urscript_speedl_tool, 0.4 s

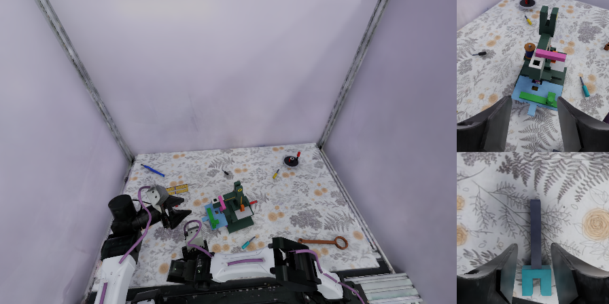R -134 843 243, -23 71 67, 95 2 31, 38. L -163 616 345, 80 14 58, 59 -1 -81, 51. Camera 879, -1 72 70, 100 2 0

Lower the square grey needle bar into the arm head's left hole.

speedl(in_tool([-0.001, 0.001, 0.002, -0.01, -0.01, -0.02]), a=5) # right
rq_move(147) # right
speedl(in_tool([0.000, 0.000, 0.000, 0.00, 0.00, 0.00]), a=5) # left
rq_move(105) # left
